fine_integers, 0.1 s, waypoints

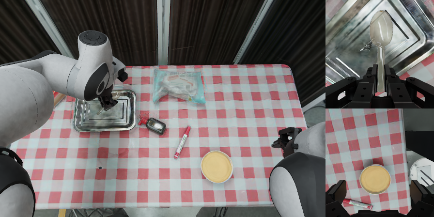R 327 -241 297, -1 1 -100, -100 0 1, 85. L 497 305 104, -16 11 -98, -53 -85 -1, 8. Camera 201 36 882, 37 6 -93, 15 -99 0
32728,-24070,29719,-22179,22167,241,8494,49725,30452,10404,-29438,8486,2852,816

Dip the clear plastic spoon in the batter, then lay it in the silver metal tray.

32725,-24071,29715,-22180,22168,242,8496,49576,31441,5404,-29412,8850,2736,0
